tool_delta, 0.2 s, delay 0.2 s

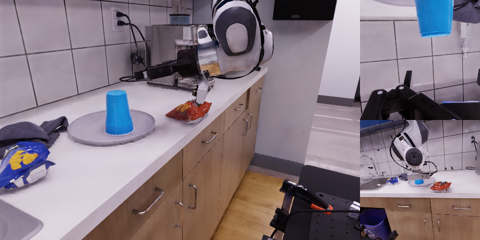R -108 136 703, -96 23 18, -19 -4 -98, 86. Camera 317, 0 36 93, 100 0 0

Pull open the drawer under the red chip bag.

R519479472504502517456
